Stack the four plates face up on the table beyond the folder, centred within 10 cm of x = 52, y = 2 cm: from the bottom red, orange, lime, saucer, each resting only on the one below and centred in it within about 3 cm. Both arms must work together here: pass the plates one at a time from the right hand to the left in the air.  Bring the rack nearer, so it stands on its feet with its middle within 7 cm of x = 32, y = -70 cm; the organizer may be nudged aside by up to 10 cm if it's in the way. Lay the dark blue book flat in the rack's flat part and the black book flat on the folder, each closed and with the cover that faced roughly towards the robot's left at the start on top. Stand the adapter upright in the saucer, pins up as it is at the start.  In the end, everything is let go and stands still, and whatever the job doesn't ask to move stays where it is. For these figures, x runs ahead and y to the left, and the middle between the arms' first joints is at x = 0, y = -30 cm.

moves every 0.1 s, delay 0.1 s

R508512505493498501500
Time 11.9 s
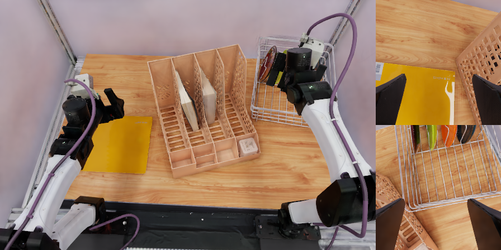C559 R578669395532551580592503460085 L433679382510530595597476498084

R516525509486496503500
R528545517473492505500
R538556522465489507500
R537562521462486508500
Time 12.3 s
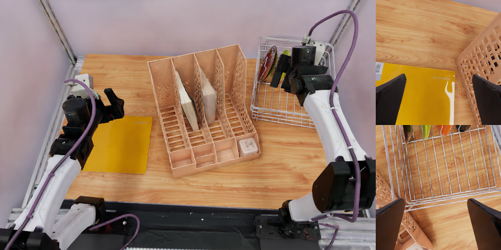C559 R584679399529565570592500461085 L433679382510530595597476498084

R532568515461483509500
R518569501470484508500
R508566493479487506500
R499559481489491504500
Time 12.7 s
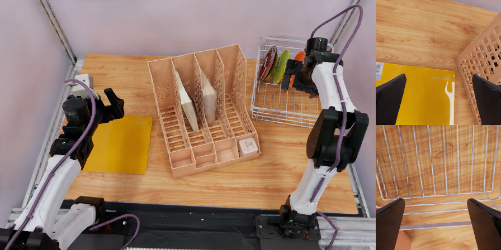C559 R596702405517588544595496470085 L433679382510530595597476498084

R496554481496494502500
R496538477500496501500
R496514476505497500500
R500491469508497500500
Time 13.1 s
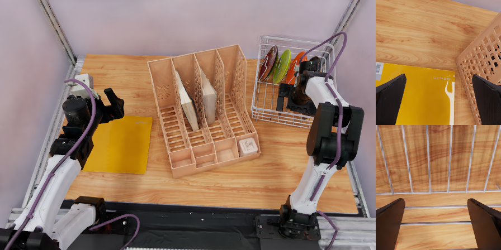C559 R594722396512593534597496476085 L433679382510530595597476498084

R503486454505496500500
R508491442501494500500
R512497436498493500500
R513501433496491500500
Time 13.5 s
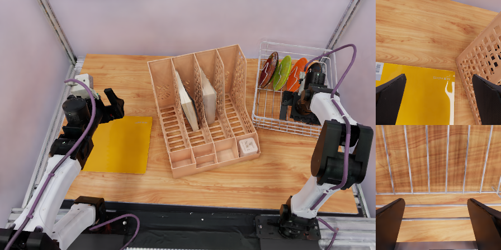C559 R595719386512589544598498478085 L433679382510530595597476498084

R513503430495490500500
R511505428494489501500
R509506426493489501500
R507508424491488501500
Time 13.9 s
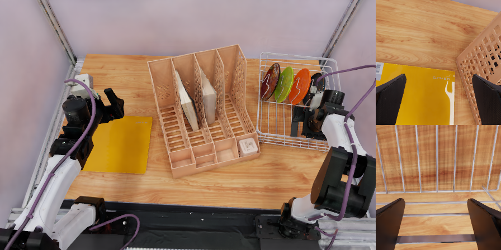C559 R601717369511587548598497483085 L433679382510530595597476498084

R505510422490487502500
R503512423489486503500
R500513424489486503500
R495513435489487504500
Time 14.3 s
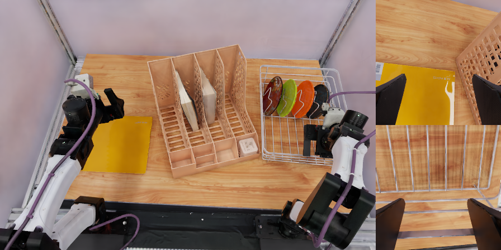C559 R607716352511586550599495488085 L433679382510530595597476498084

R491513446489488504500
R487512462490489505500
R486511475492491505500
R486497487496493504500
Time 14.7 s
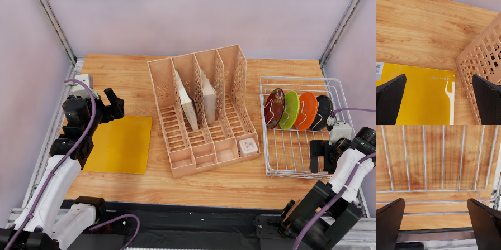C559 R609717340508588547600494494085 L433679382510530595597476498084

R487484494499495504500
R487466502503496504500
R489449511508497504500
R483442527511500501494
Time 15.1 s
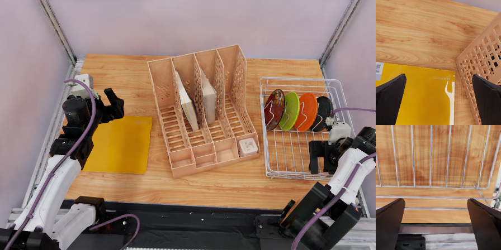C559 R607713339505588547600496497085 L433679382510530595597476498084

R475442537511503499494
R458455546507508497485
R453464549502515495489
R455471551500522493482
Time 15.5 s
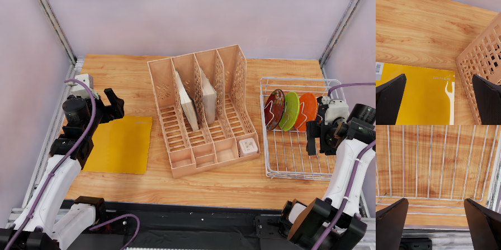C559 R598697351506583555600493501073 L433679382510530595597476498084

R462473554501528490489
R469476556502531488483
R472478557503531487489
R489492548504527489491
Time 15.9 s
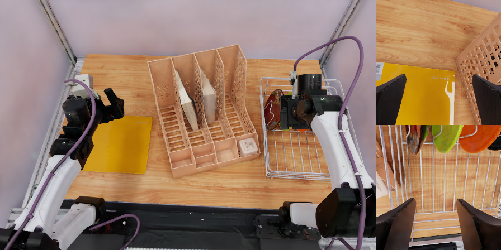C559 R580692369518584551598485491053 L433679382510530595597476498084

R505507537504522491500
R516513521503515494500
R517509517504510495500
R514504512504507497500
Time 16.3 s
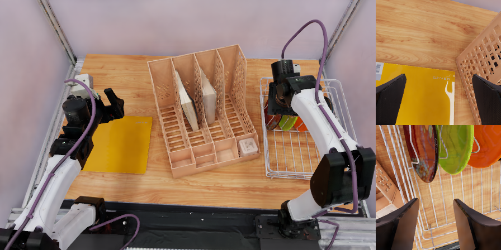C559 R577695380531583547595478476048 L433679382510530595597476498084

R512502507503505497500
R509501504502504497500
R508500502502504497500
R508500501501504497500
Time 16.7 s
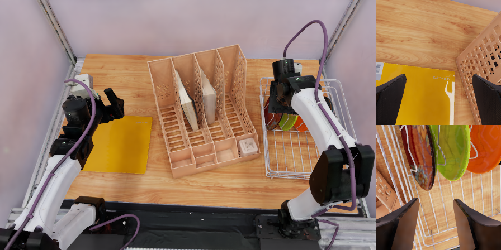C559 R578695383532582548594479473048 L433679382510530595597476498084

R508500501501504497500
R507500501501503498500
R505500501
R503501500
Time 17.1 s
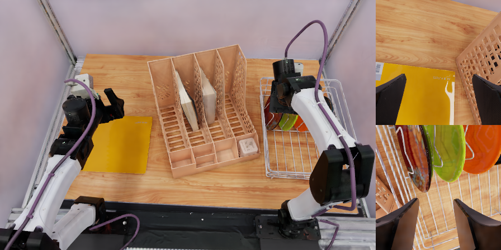C559 R579695383535581548593477471048 L433679382510530595597476498084

hold
hold
hold
hold
